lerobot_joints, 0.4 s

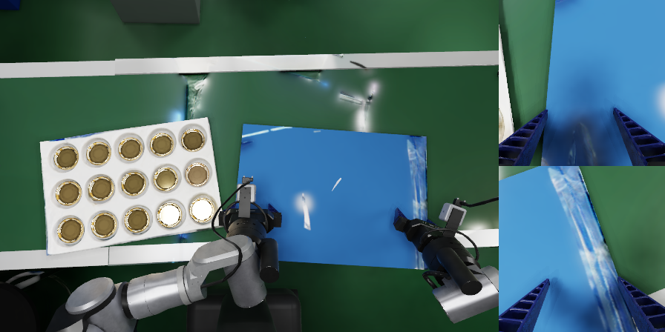R joints 13 -68 18 -101 -29 29 -32, 316 -475 17, 59 -11 -80, -32 -94 -11, 92. L joints -36 15 -62 -97 3 81 14, 346 -33 17, 51 -10 -85, -3 -99 10, 90. Camera 300 0 877, 18 -3 -98, 0 -100 3
{"right_j1.pos": 12.6, "right_j2.pos": -67.6, "right_j3.pos": 17.7, "right_j4.pos": -101.3, "right_j5.pos": -29.1, "right_j6.pos": 28.6, "right_j7.pos": -32.5, "right_grip.pos": 89, "left_j1.pos": -36.2, "left_j2.pos": 14.6, "left_j3.pos": -62.3, "left_j4.pos": -96.8, "left_j5.pos": 2.9, "left_j6.pos": 80.9, "left_j7.pos": 13.9, "left_grip.pos": 87}

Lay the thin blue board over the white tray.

{"right_j1.pos": 10.2, "right_j2.pos": -67.8, "right_j3.pos": 18.7, "right_j4.pos": -100.2, "right_j5.pos": -30.4, "right_j6.pos": 29.0, "right_j7.pos": -33.1, "right_grip.pos": 89, "left_j1.pos": -36.5, "left_j2.pos": 14.6, "left_j3.pos": -62.1, "left_j4.pos": -96.4, "left_j5.pos": 3.0, "left_j6.pos": 80.6, "left_j7.pos": 14.0, "left_grip.pos": 87}
